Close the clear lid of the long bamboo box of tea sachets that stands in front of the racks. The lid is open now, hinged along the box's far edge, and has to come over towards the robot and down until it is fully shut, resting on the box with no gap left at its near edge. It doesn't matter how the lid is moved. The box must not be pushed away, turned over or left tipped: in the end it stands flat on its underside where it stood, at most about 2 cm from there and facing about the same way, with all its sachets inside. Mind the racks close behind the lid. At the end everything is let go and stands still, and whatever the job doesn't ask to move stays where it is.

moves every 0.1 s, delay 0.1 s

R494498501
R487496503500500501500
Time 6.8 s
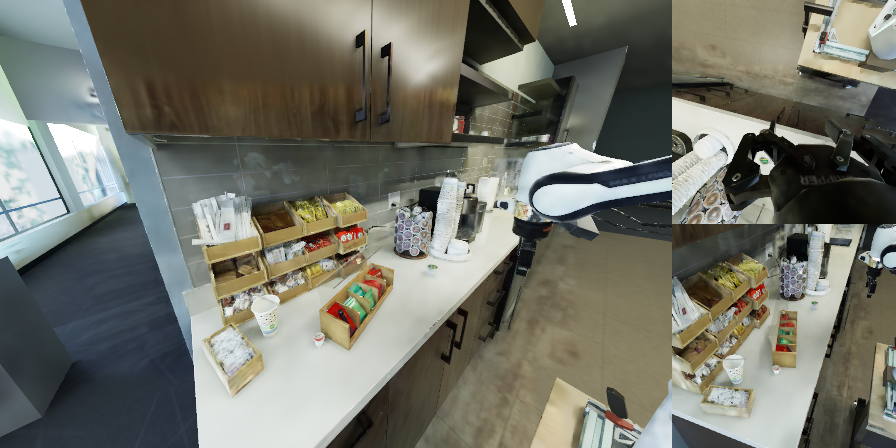C518 R640586381516598512435520427088e650502256

R473491506500499502500
R461487508500499503500
R459485510500500504500
R456485511499500504492
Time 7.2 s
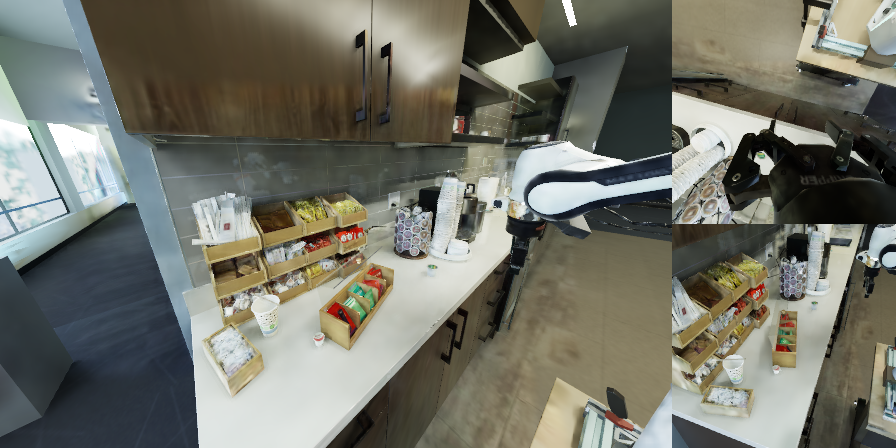C518 R632584382514598513436519426088e650502258

R455485511499500504492
R453485511498500504493
R463488509498500503500
R462489509498501503500
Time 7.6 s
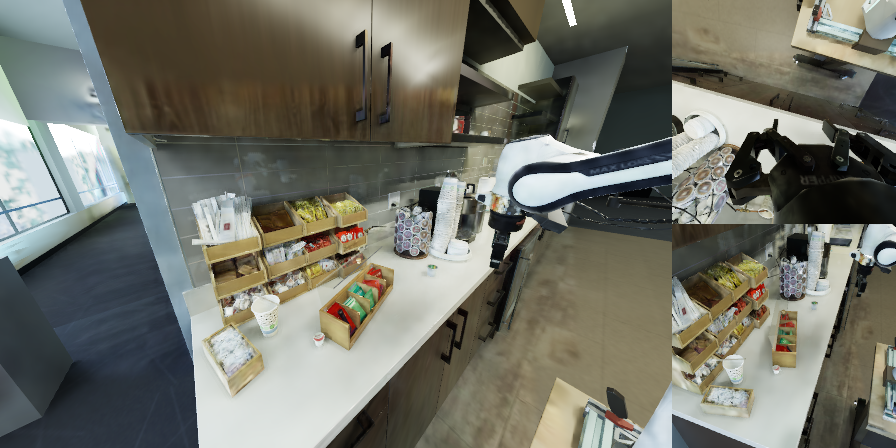C518 R619581385510598514437518425080e649500262

R460489510498501503500
R454488511498500504500
R462489509498500503500
R460490510498500503493
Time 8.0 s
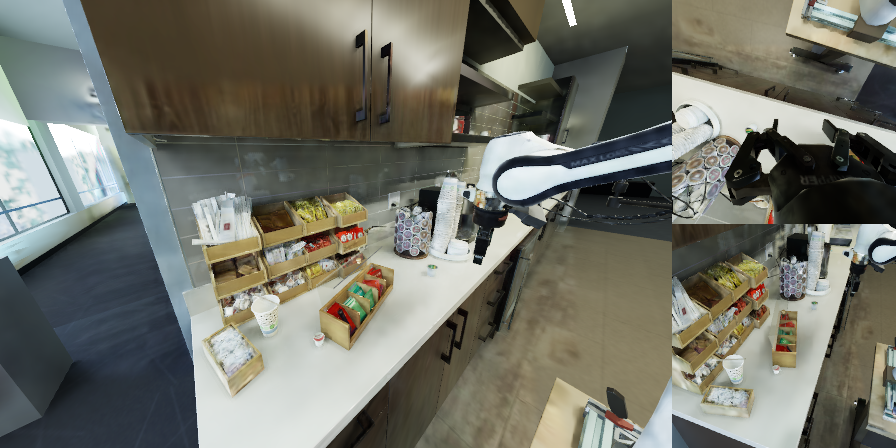C518 R608579387507599514437516424080e648498267

R458491511498501504493
R453490512498500504494
R461492511498500503500
R459492512499500503500
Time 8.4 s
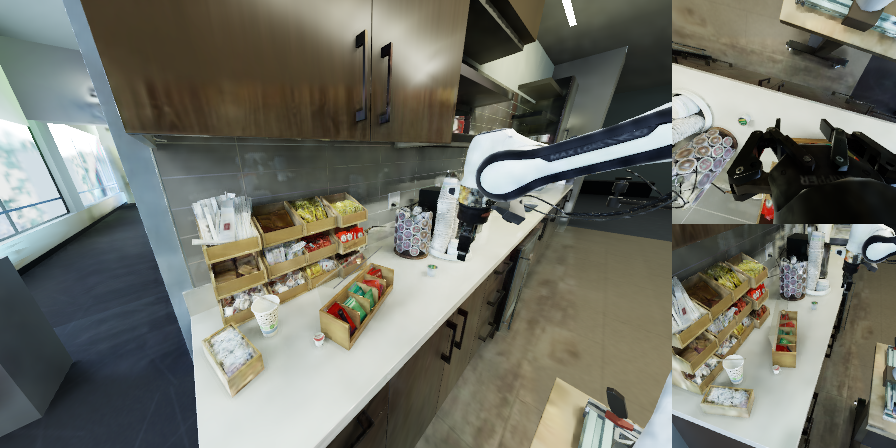C518 R596577389504599513438513423073e645496273

R456493512499500504500
R451492513499500505500
R459493513499501504500
R457494514500501504493
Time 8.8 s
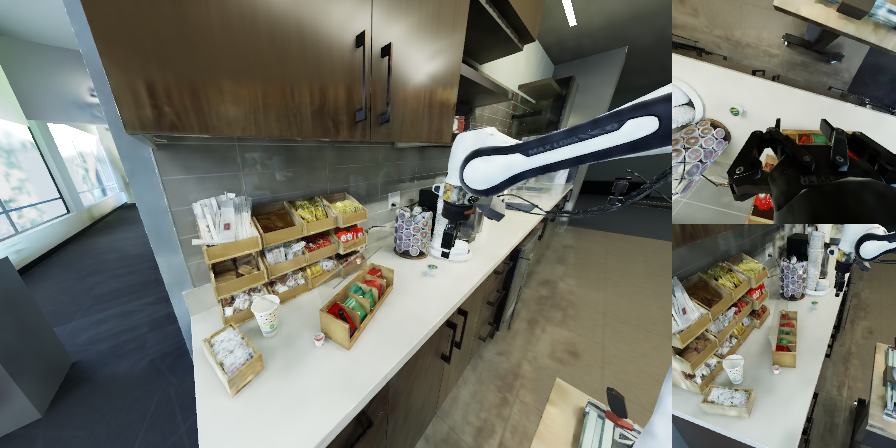C518 R586575391501599513438511422073e642495278

R455495515500500504493
R449494516500500505494
R457495514500500504500
R456496515500500504500
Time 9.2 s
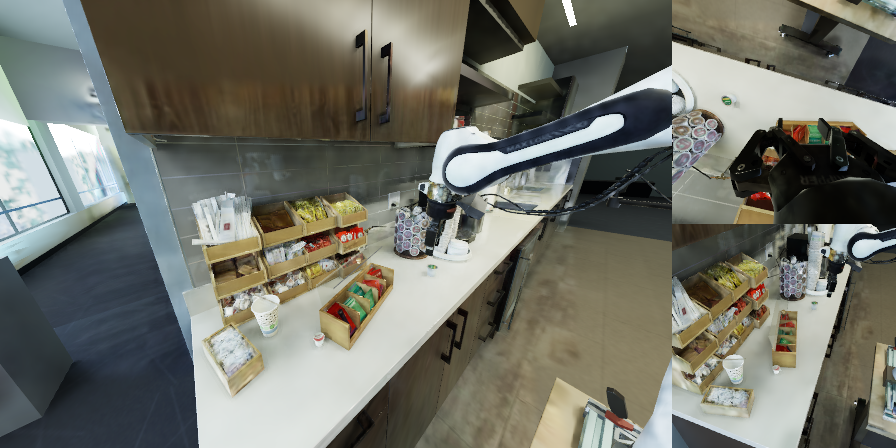C518 R574574393499599513439509421066e638494283

R454496515500500505500
R448496516500500505500
R457496513500500504500
R455497514499500504492
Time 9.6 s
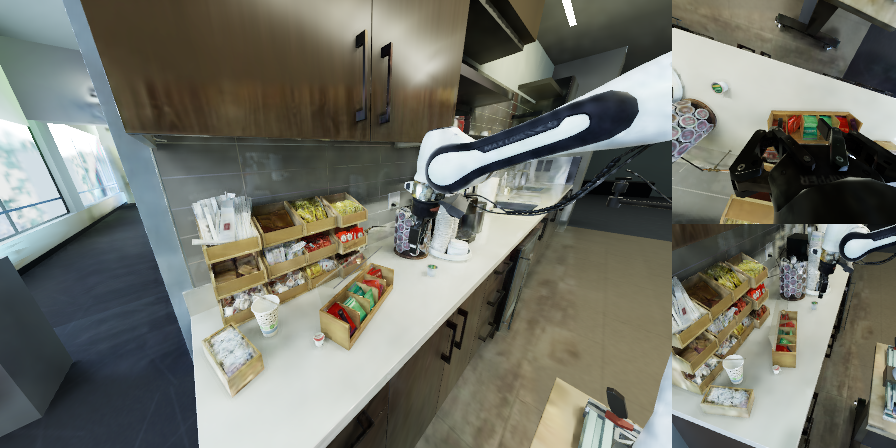C518 R562574396495599513440508421066e633493289

R453498515499500505492
R448498516500500506494
R456498514500501505500
R455500514500500504493
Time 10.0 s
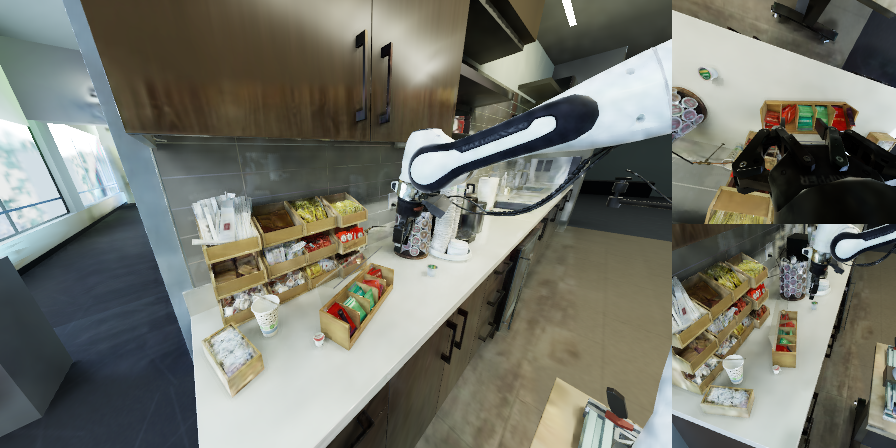C518 R551574398492599513440505420058e628493294

R452500514500500505493
R448500515500500505492
R456500513500500504500
R459501513499500504500
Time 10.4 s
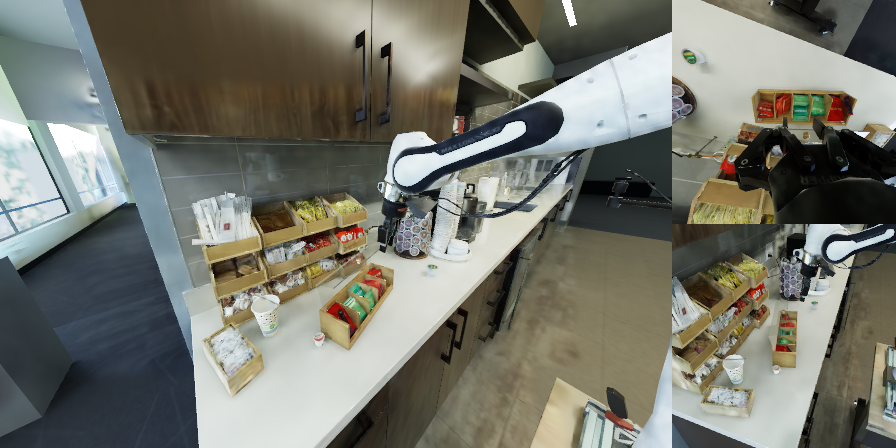C518 R539575401489599513441504419051e622494300

R462501513499501504500
R465501512500501504500
R468501511500501504500
R472500509500501504500
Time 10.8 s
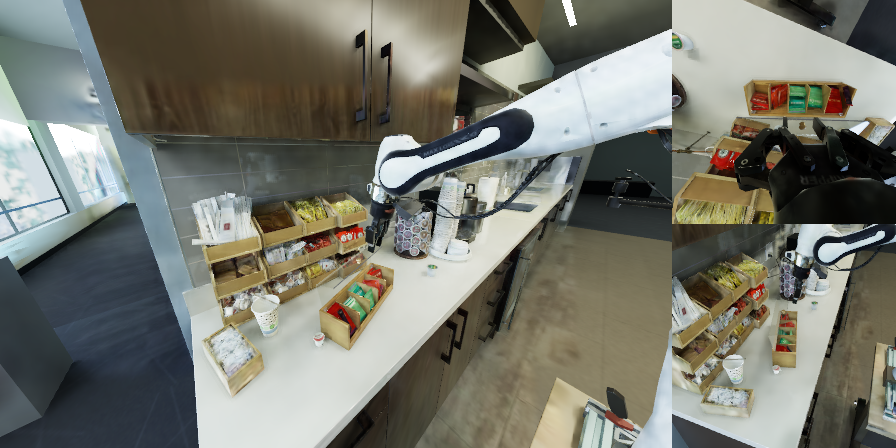C518 R531576403487598513442503419051e617495304

R475499508500501504500
R481498506500501503500
R483499505500501503500
R483499505499501503500
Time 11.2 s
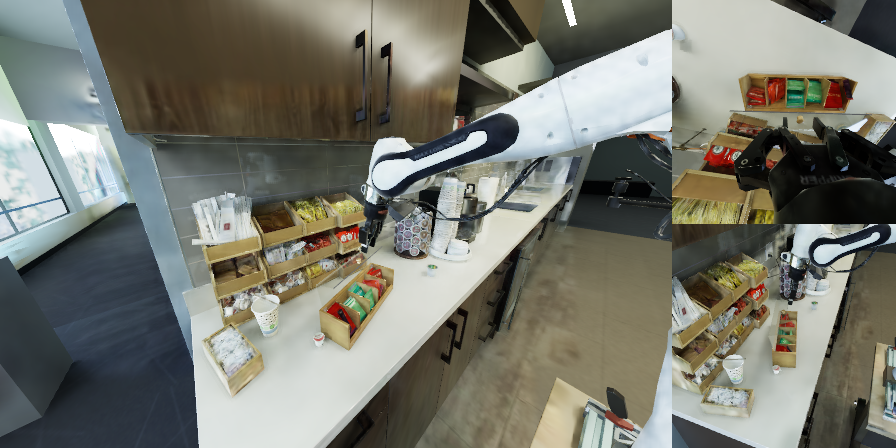C518 R527577404486598513442502419051e615496306

R482499505499500503500
R482500505500500503500
R483500505
R486499504
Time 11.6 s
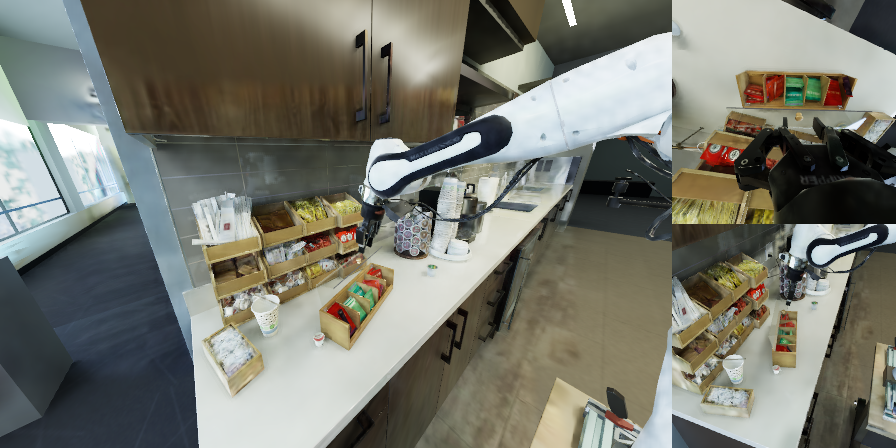C518 R525577404485598512442502418051e614497307

R488498504
R490497504
R491497503
R492498503
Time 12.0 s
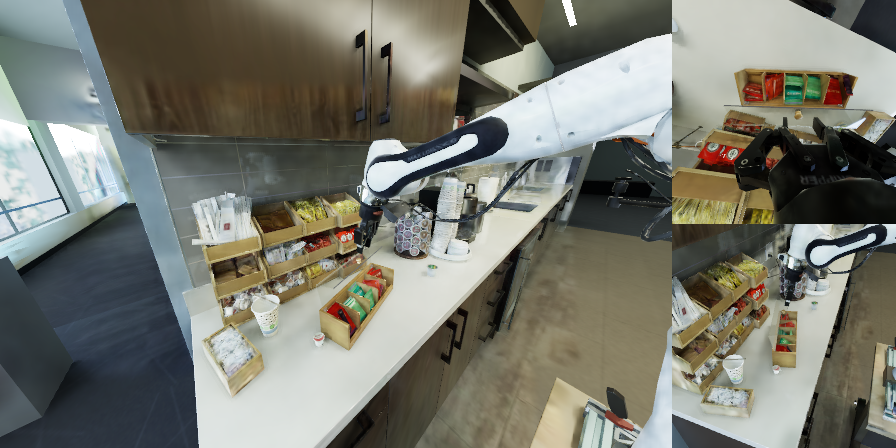C518 R524577405485598512442502418051e613497308

R492498503
R493498502
R495499502
R497500501
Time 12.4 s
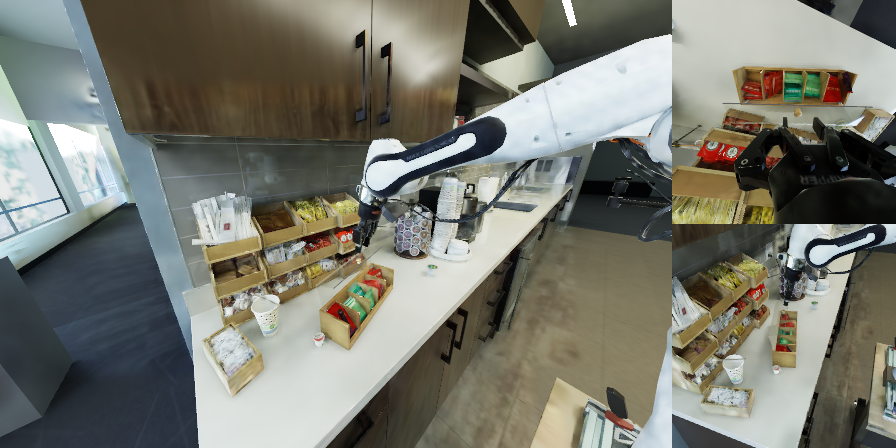C518 R522577405484598512442501418051e613497308

hold
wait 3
R499508499
R499516499
R499516499
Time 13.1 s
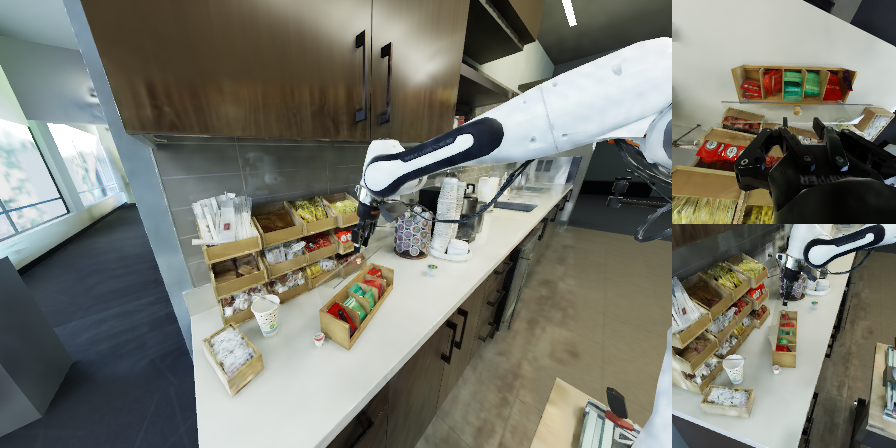C518 R521578406483598513442500419051e612498309

R500520499
R501519498
R501518498
R501517497
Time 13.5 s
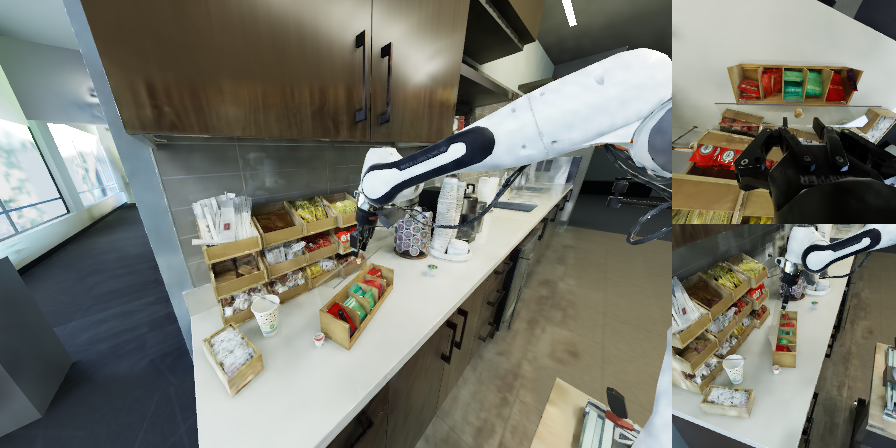C518 R520583407483598512442500419051e610498311

R502515497
R502511496
R503510497
R502509497
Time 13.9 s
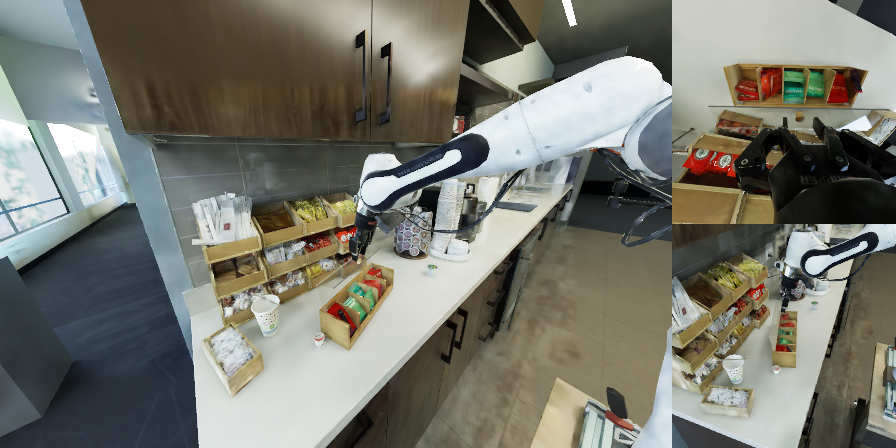C518 R520586407483598512442500419051e610499311

R502511497
R502510497
R503508497
R503505496
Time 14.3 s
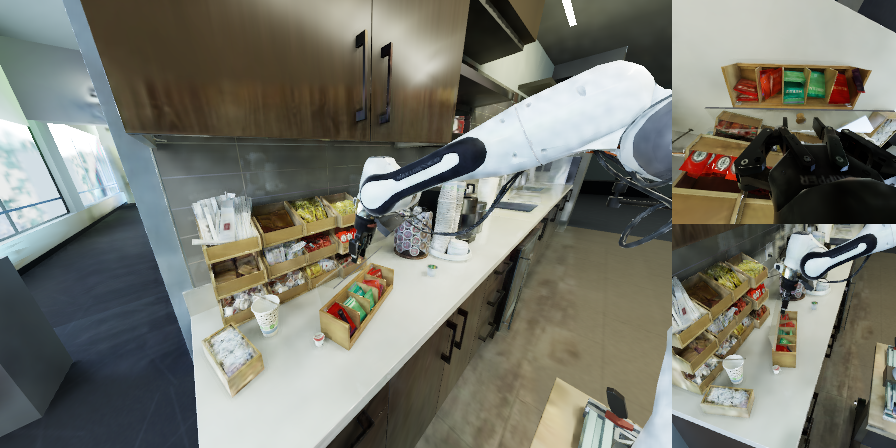C518 R519588407483598512442500419051e609499312

R503503496
R504502496
R504502496
R504502496
R503501496
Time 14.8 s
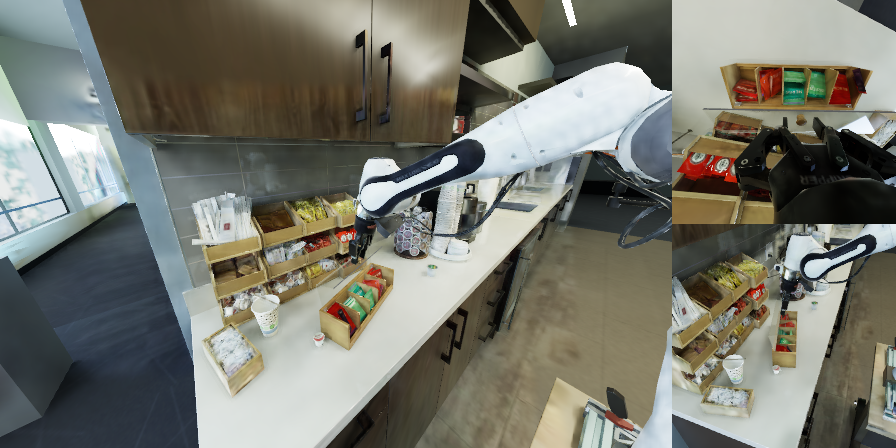C518 R519589407483598512442500419051e609499312

R503499497
R503497497
R502497497
R502497498
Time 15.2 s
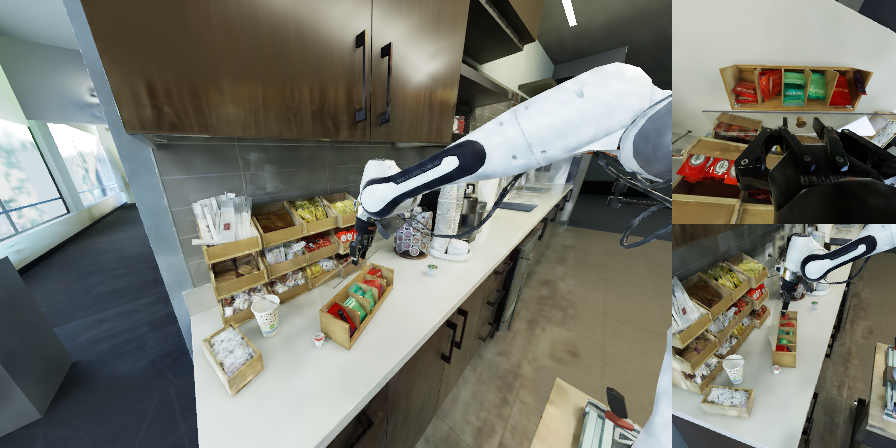C518 R520589406483598512442500419051e609499312

hold
hold
hold
hold
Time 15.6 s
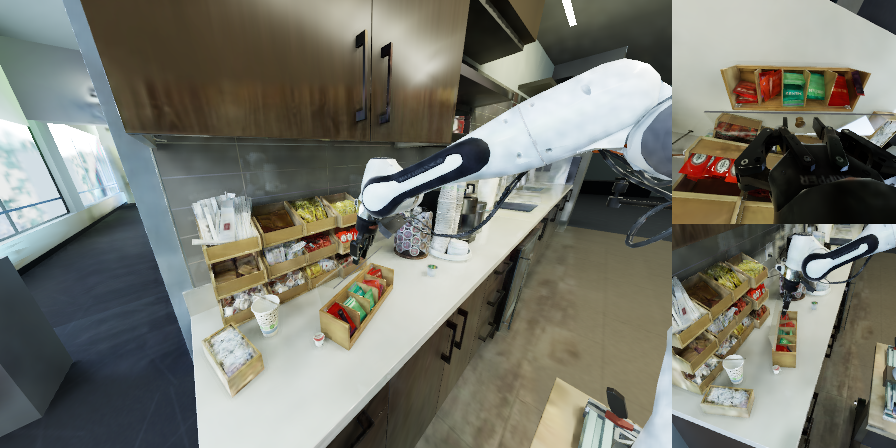C518 R520589406483598513442500419051e610499311

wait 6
R499501501499500500460
R499501501499500500460
R499501501500500500460
R500501501500500500462
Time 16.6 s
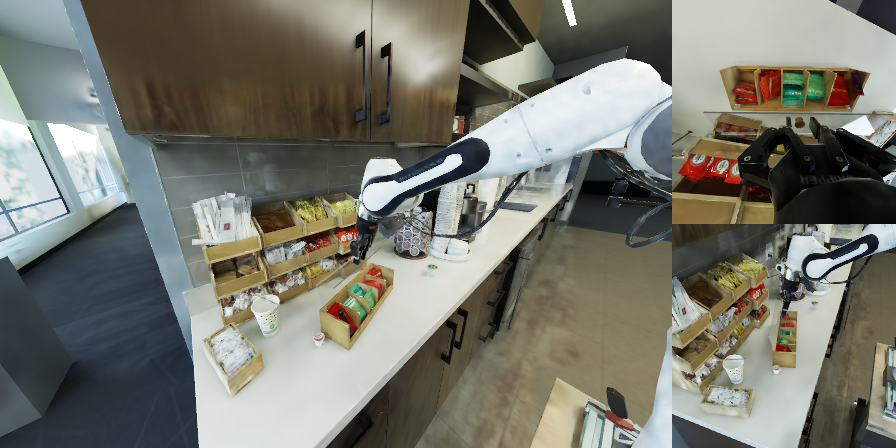C518 R520589406483598512442500419030e610499311

R500501502500500500470
R500501502500500500479
R500501502500500500481
R500501502500500500481
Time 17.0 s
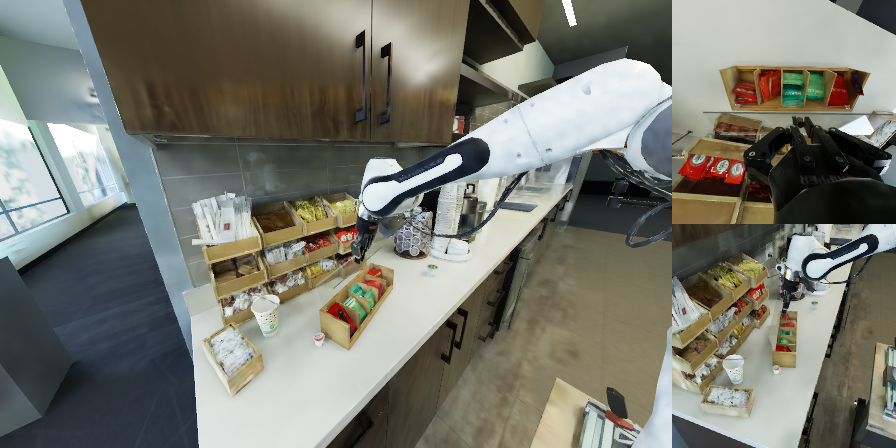C518 R520589406483598512441500419020e611498310

R500501502500500500481
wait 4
R502502499
R505503497
R513507492501500501490
R521510486
R531519479502500502490
R540527472502500503490
R540528472
R542537471501500500490
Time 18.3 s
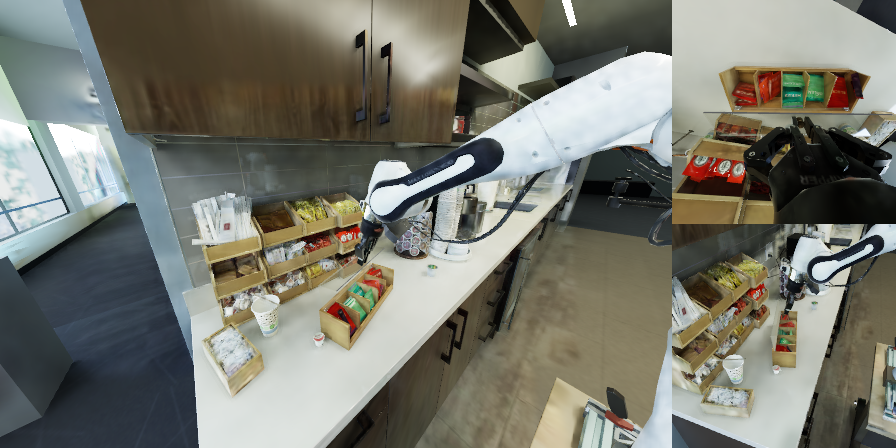C518 R525591402478596515442500419020e614497307

R541544472501500500490
R534542476
R530547478501500502490
R524546480502500503490
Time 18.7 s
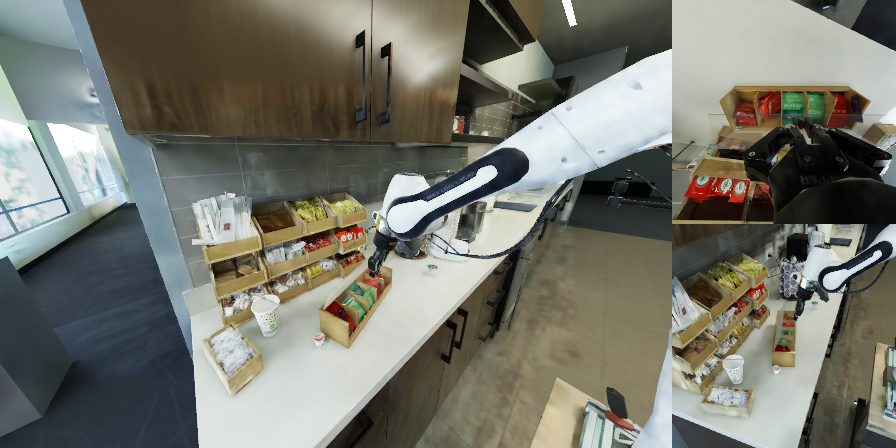C518 R534601397478596516441500419020e618495303

R519538483502499503490
R514538485503499503490
R511538487502499502490
R509535489502499502490
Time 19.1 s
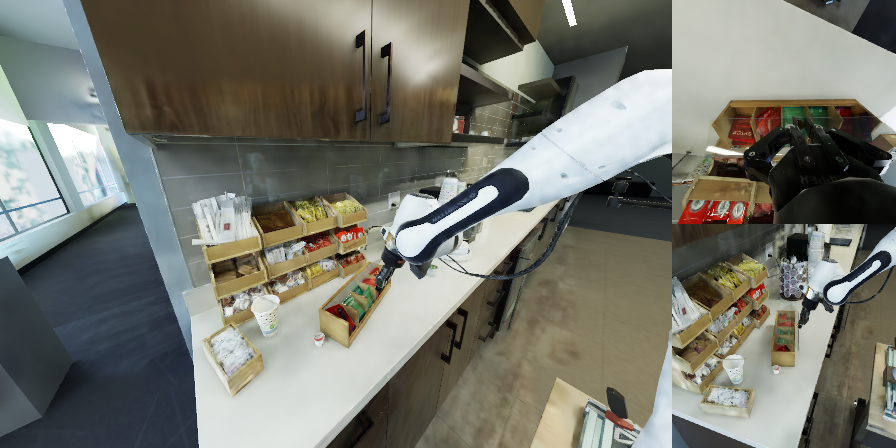C518 R537613395474595519441500419020e618495304

R505534491
R502530492501499501490
R500526493
R500521493501499501490
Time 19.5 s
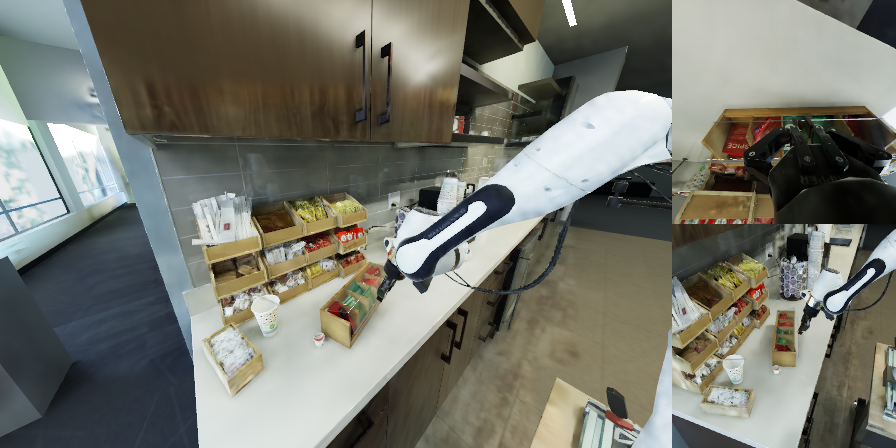C518 R538622395473594520441500420020e614497307

R499518494
R499515494
R499514494
R499513494
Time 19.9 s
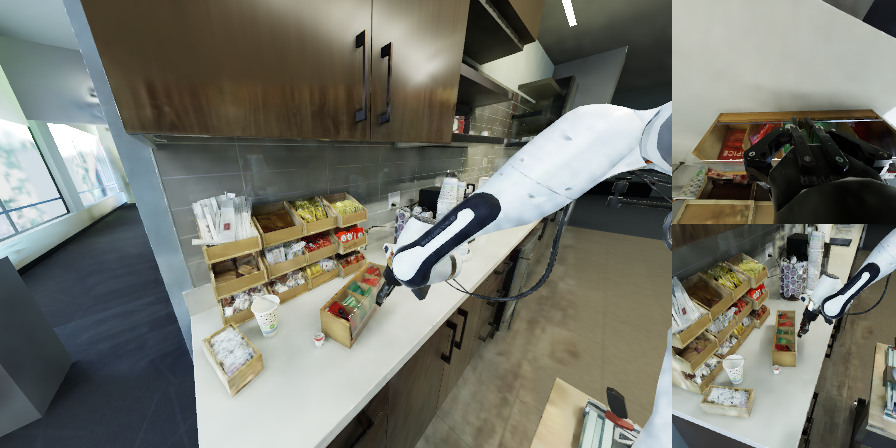C518 R537626395472594521440500420020e612498310

R499511494500498500490
R498510494
R497510494500498501490
R498508494
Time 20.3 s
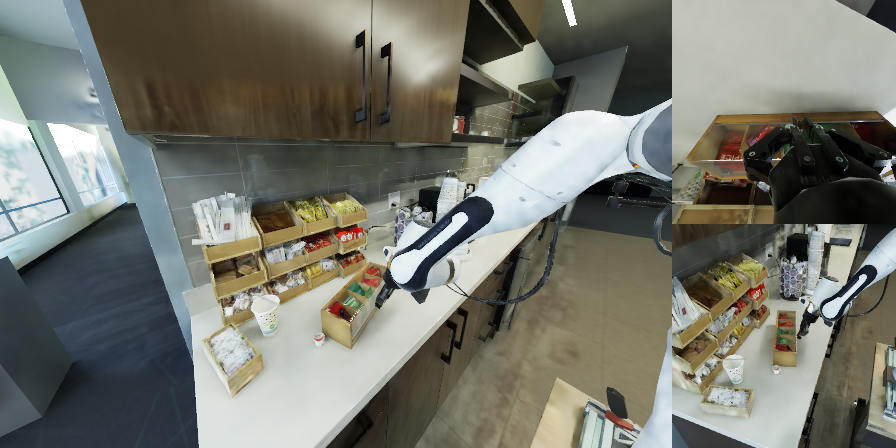C518 R537629396471593521441500420020e610499311

R498506494
R499504493
R499503493
R499503493
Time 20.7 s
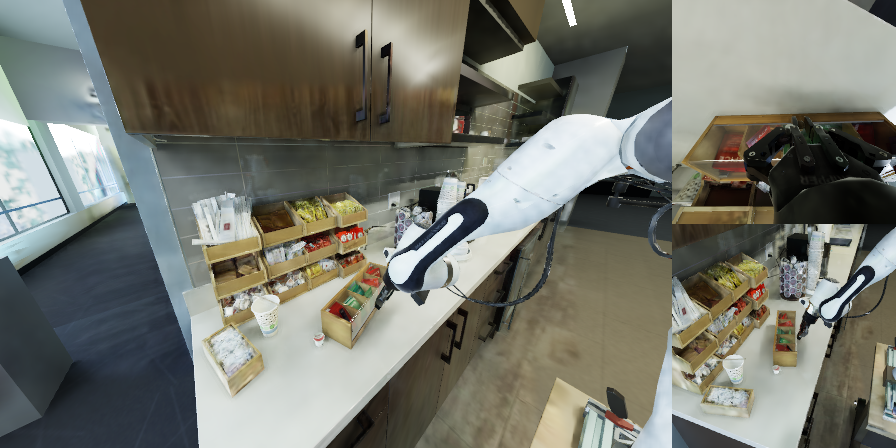C518 R537629396471593522441500419020e609499312

R499503493
R499502493
R499502494
R500501495
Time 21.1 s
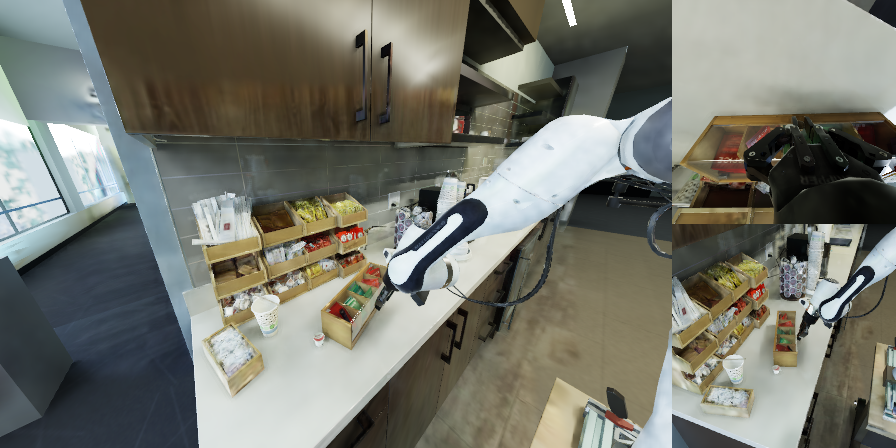C518 R537630395470593521441500419020e609499312

R500500495
R500500495
R500500495
R500500496
R501500496
R501500497
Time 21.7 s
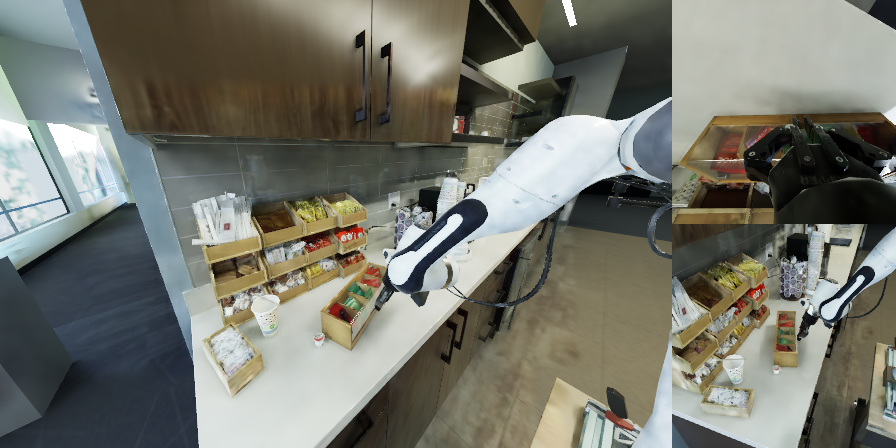C518 R536630394470593521442500418020e609499312

R501500497
R501500497
R501500497
R501500498
R502500498
R502500499
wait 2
R501500500500501499516
R501500500500501499516
R501500500500501499516
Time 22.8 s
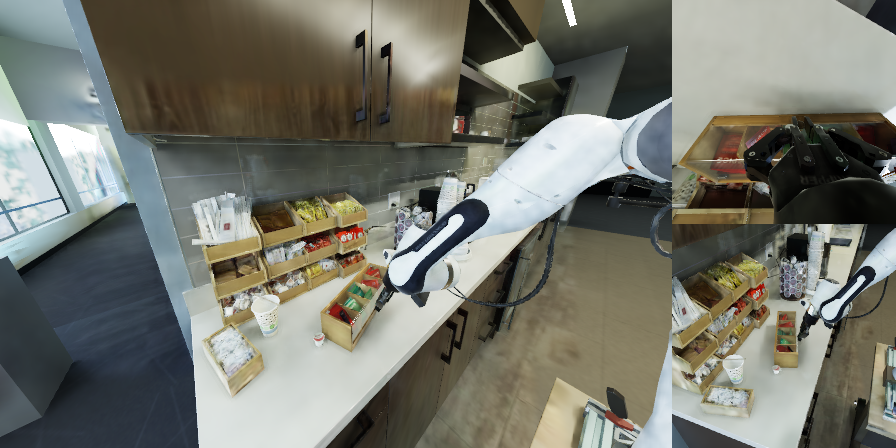C518 R537631393471594520442500418026e609499312

R500497504501501500509
R498493509
R498492510
R497493509
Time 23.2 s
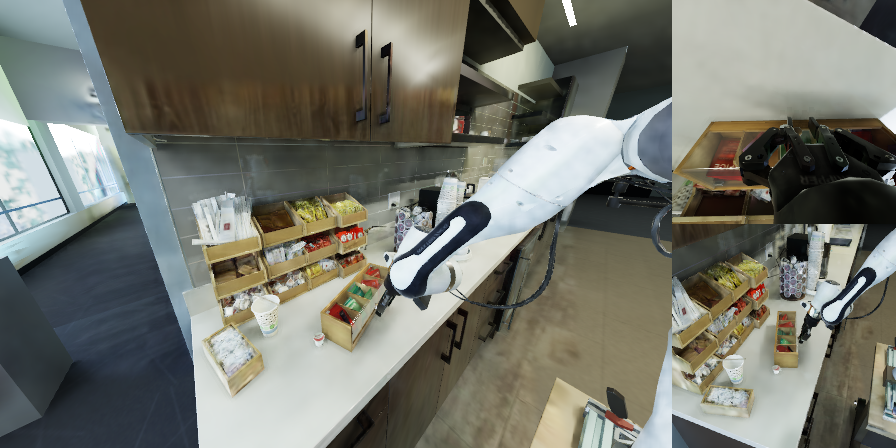C518 R538632392472594520442500418035e609499311

R496494507
R496497504
R497499502
hold
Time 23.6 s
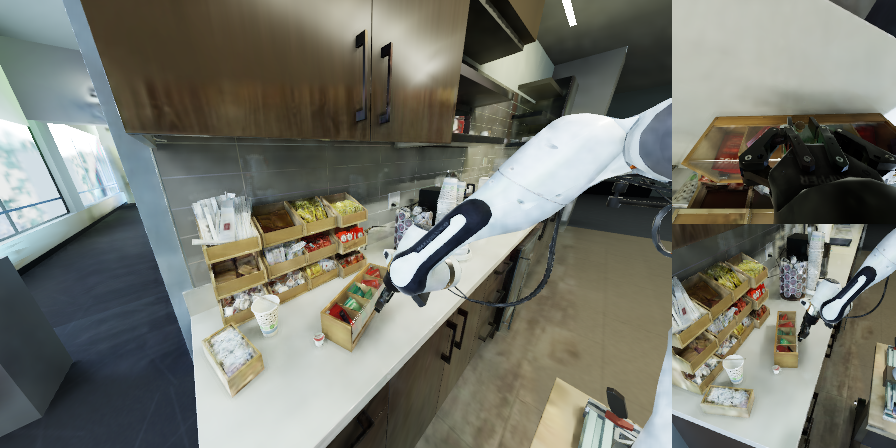C518 R537630394471593521442500419035e610499311

R504496497500500500540
R508491494500500500540
R518475487500500500540
R527461479500500500540
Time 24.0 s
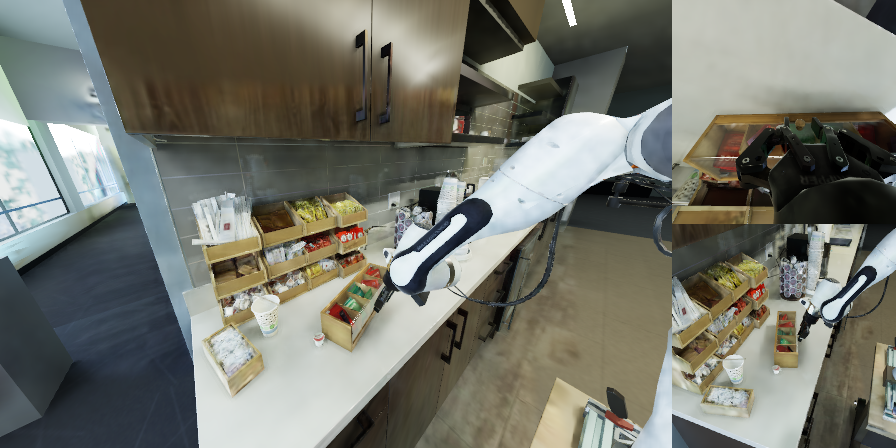C518 R537628394471593522442501419054e612498309

R533449472499500500534
R536441468498500500525
R532450471498500500517
R528461476499500500508
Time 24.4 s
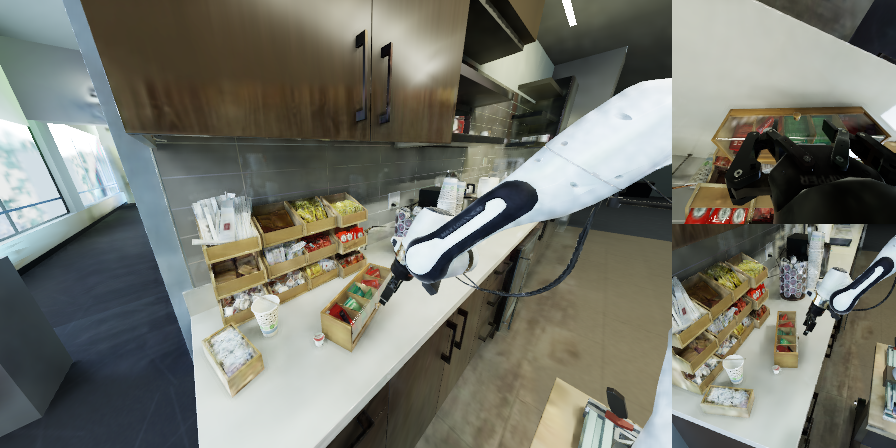C518 R544613390470593522442500419088e622494299

R521479482
R515493488
R510501492
R508504495
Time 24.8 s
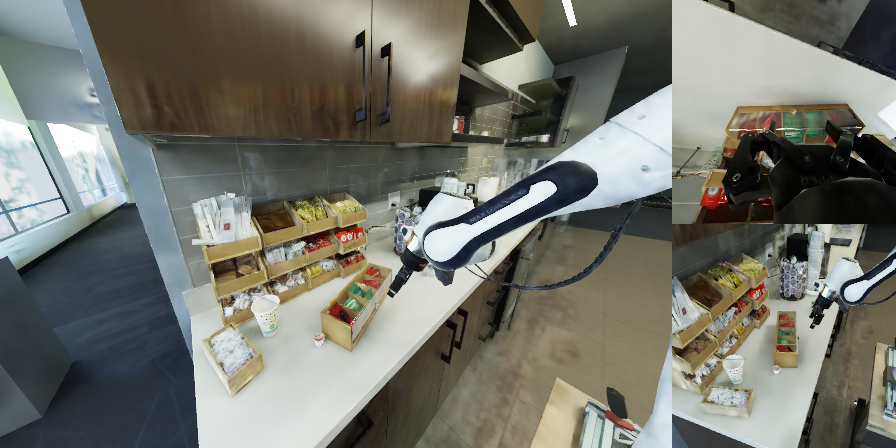C518 R547606386469593522441500419088e629493291

R507504496
R507504496
R505502497
R503501497
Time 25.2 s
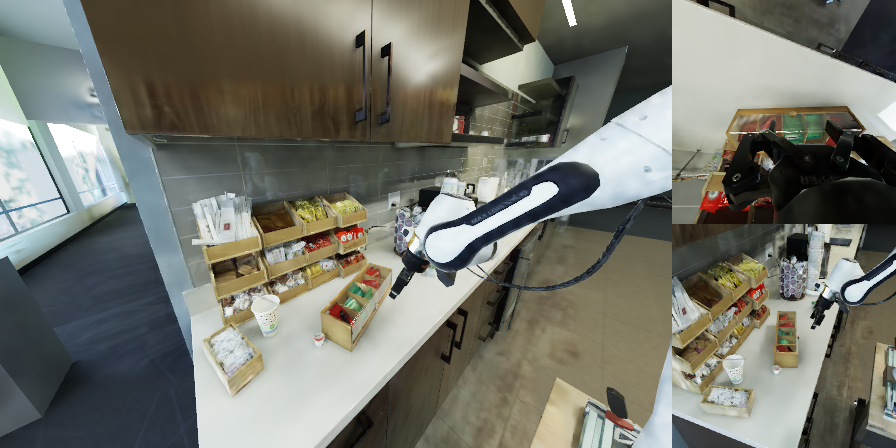C518 R548608386470593521441500419088e630493291

R501499498
R500499498
hold
hold
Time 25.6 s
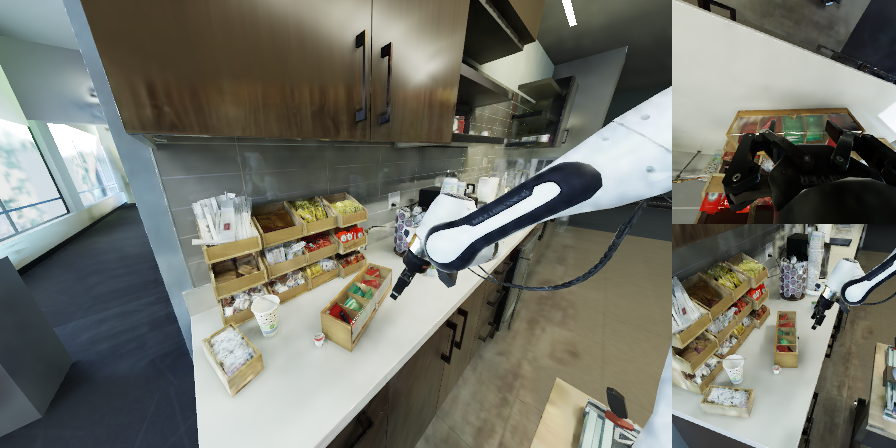C518 R549608385471593521441500419088e630493290

hold
hold
hold
hold
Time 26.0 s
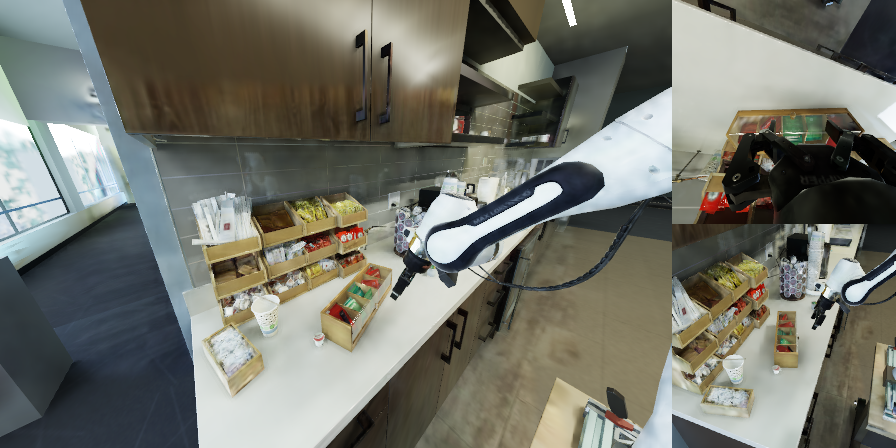C518 R549608385471593521441500419088e630493290

hold
hold
hold
hold
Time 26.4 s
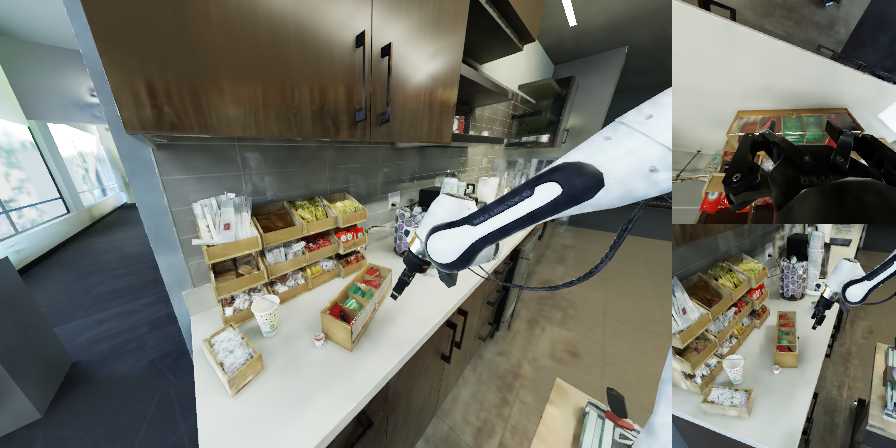C518 R549608385471593521441500419088e630493290

hold
hold
hold
hold
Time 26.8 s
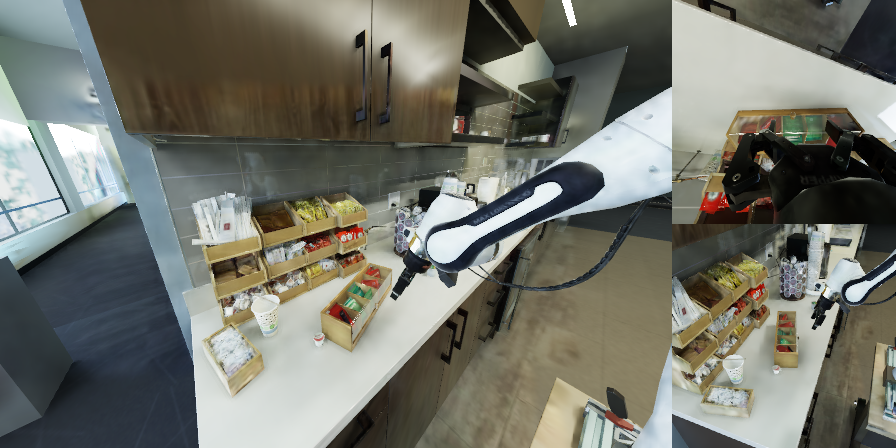C518 R549608385471593521441500419088e630493290

done
